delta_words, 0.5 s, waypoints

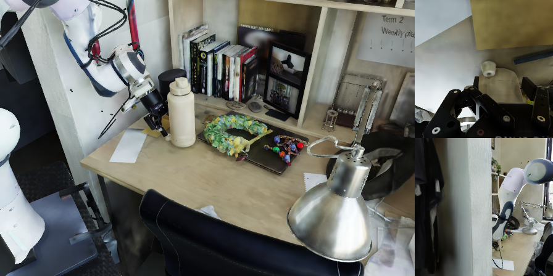R -135 647 964, 52 82 -26, 52 -6 85, 75. Camera 683, 0 58 81, 100 0 0

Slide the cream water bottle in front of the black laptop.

R right 23 down 3 near 35 tipaway 1 open 1
